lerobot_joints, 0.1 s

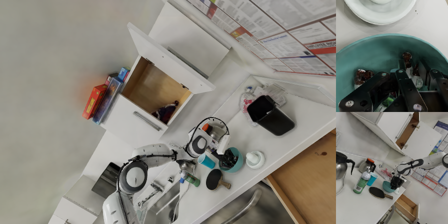R joints -1 34 -3 -105 -3 130 -85, 599 -52 33, -16 -6 -98, -98 13 15, 26. Camera 106 -659 637, 66 74 -9, 38 -43 -82
{"j1.pos": -1.1, "j2.pos": 33.7, "j3.pos": -2.8, "j4.pos": -105.5, "j5.pos": -3.1, "j6.pos": 129.9, "j7.pos": -85.4, "grip.pos": 29}

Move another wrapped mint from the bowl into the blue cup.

{"j1.pos": -1.1, "j2.pos": 35.4, "j3.pos": -2.8, "j4.pos": -104.6, "j5.pos": -3.1, "j6.pos": 130.7, "j7.pos": -85.5, "grip.pos": 29}
